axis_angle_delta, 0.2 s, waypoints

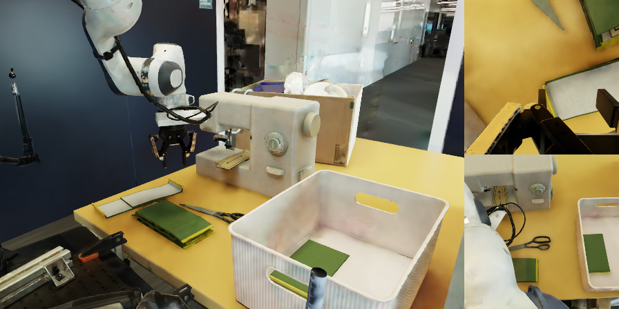R 602 293 113, 1 2 -100, -94 33 0, 56. Camera 73 -566 493, 63 70 -33, 75 -66 0

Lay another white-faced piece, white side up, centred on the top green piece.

position: 2.1 3.2 -1.6; rotation: -0.09 0.06 0.99 9.7; gripper: 5.6
